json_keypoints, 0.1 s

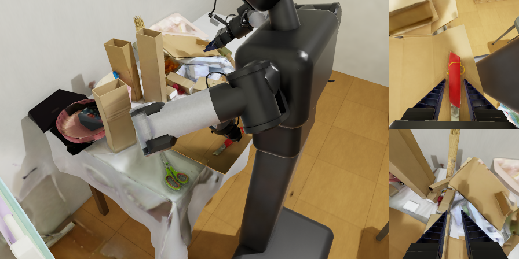R 435 -342 197, 77 25 -59, 28 -96 -4, 36. L 134 -38 37, -11 -56 -82, -98 20 -1, 47. Camera -185 788 928, 37 -61 -70, -86 -52 0
{"right": {"points": [342.8, -371.6, 268.2, 427.0, -314.9, 198.3, 442.5, -368.6, 195.8]}, "left": {"points": [147.3, 29.4, 135.6, 101.5, -31.8, 37.2, 167.4, -44.9, 37.6]}}

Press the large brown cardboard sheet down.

{"right": {"points": [342.8, -371.7, 268.1, 427.0, -315.1, 198.2, 442.4, -368.5, 195.7]}, "left": {"points": [147.4, 31.4, 139.5, 101.1, -29.6, 41.0, 167.8, -42.8, 41.3]}}
